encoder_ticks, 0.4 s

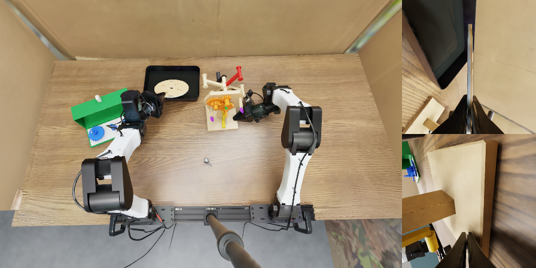R joints -1 138 96 -61 -56 -11, 407 -119 24, -9 83 -55, 0 -55 -83, 0. L joints 3 98 51 17 28 -88, 464 193 147, 79 -43 -43, 47 -1 88, 4. Camera 33 34 893, 33 1 -94, -1 -100 -1
2032,3613,3138,1353,1410,1928,0,2079,3159,2625,2244,2364,1046,4

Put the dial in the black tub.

2026,3632,3135,1367,1476,1926,0,2092,3229,2613,2313,2380,1058,0
